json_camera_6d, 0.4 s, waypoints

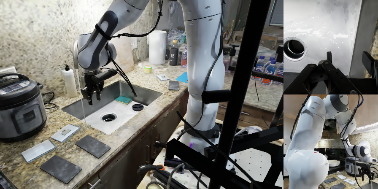R -248 34 984, -2 88 47, -51 39 -76, 57. Camera 577, 0 -88 -47
{"arm": {"position": [-0.248, 0.034, 0.984], "rotation": [0.858, 0.256, -0.445, -0.513, 0.394, -0.763], "gripper": 0.057}}

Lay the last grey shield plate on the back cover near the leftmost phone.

{"arm": {"position": [-0.163, -0.046, 1.153], "rotation": [0.803, 0.269, -0.532, -0.596, 0.362, -0.717], "gripper": 0.056}}
